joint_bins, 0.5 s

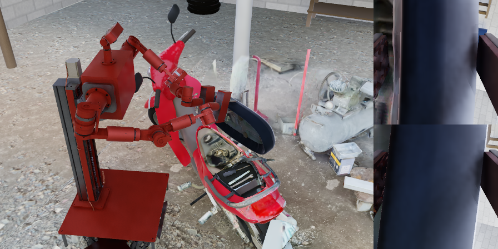R joints 165 -112 -108 -23 55 45 -139, 613 155 901, 47 78 -41, 19 37 91, 48. L joints -144 -108 -32 60 39 -116 -2, 545 249 884, 58 75 -31, 7 33 94, 46. Camera 548 -1556 1937, -9 82 -56, 99 11 0

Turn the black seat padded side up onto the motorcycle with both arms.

125 128 128 130 130 125 124 24 130 128 129 125 128 130 124 12
